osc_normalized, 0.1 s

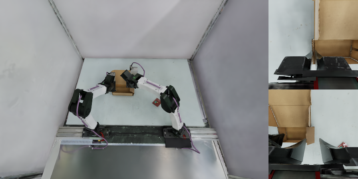R 362 25 124, 63 -1 -78, -2 -100 0, 53. L 372 209 45, 62 -1 -79, -3 -100 -1, 8. Camera -179 2 985, 50 2 -87, 1 -100 -1

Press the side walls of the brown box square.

[0.000, -0.030, -0.013, 0.003, 0.000, -0.003, -0.19, 0.000, 0.000, 0.000, 0.000, 0.000, 0.000, 0.98]
